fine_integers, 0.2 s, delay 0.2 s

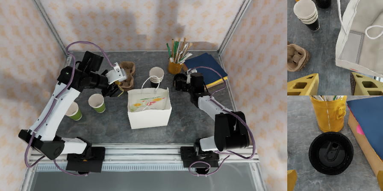R 392 -260 122, 80 6 -60, 7 -100 -1, 93. L 235 96 313, 25 -60 -76, -93 -36 -2, 33. Camera -176 -15 970, 49 1 -87, 0 -100 -1
39221,-25999,12214,-27746,-963,-13881,9264,23495,9647,31309,21724,-14993,8192,3329

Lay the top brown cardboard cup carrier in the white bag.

38769,-25446,11347,-28136,-1744,-12820,9272,27436,11419,31002,23857,-10871,9976,3368
